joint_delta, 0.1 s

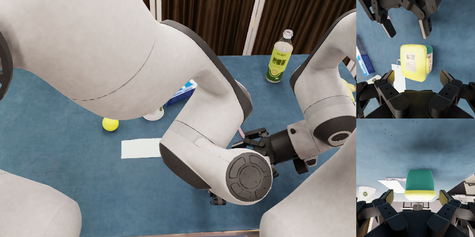R joints 22 2 -39 -166 65 121 -32, 259 -173 73, -1 80 -60, -100 -2 -1, 85. L joints -17 -6 -51 -157 61 150 -81, 208 -99 105, 52 3 -85, -85 -5 -53, 85. Camera -171 -2 747, 65 -1 -76, 1 -100 3

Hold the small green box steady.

R540596566518626498430500
